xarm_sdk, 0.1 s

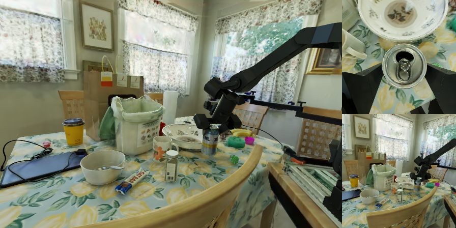R 280 -294 149, 21 -46 -87, -91 -40 -1, 63. Camera 365 348 356, 14 -97 -21, -99 -16 7
arm.set_servo_cartesian([279.9, -293.8, 149.2, -179.6, -30.0, -66.4])
arm.set_gripper_position(622)

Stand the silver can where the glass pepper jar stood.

arm.set_servo_cartesian([280.2, -293.7, 135.1, -180.1, -29.9, -69.7])
arm.set_gripper_position(580)
